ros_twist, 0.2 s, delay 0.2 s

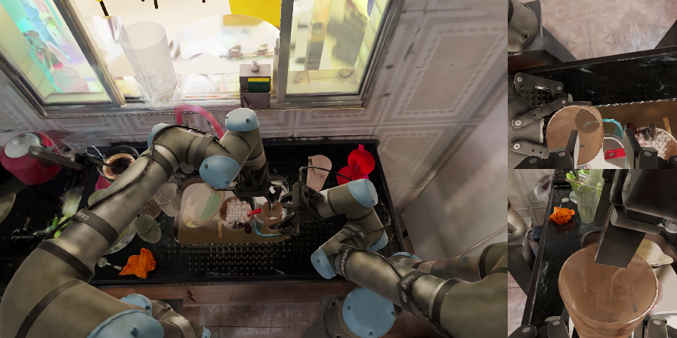R 283 -76 286, 9 78 -62, 99 -11 1, 58. L 291 -43 357, -26 -13 -96, 10 98 -16, 49. Camera -115 -31 1179, 55 1 -84, -2 -100 -2

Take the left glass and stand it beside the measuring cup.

right_twist: {linear: {x: 0.000, y: 0.000, z: 0.000}, angular: {x: 0.00, y: 0.00, z: 0.00}}
right_gripper: {position: 0.018}
left_twist: {linear: {x: 0.012, y: 0.006, z: 0.046}, angular: {x: 0.00, y: 0.00, z: 0.00}}
left_gripper: {position: 0.049}
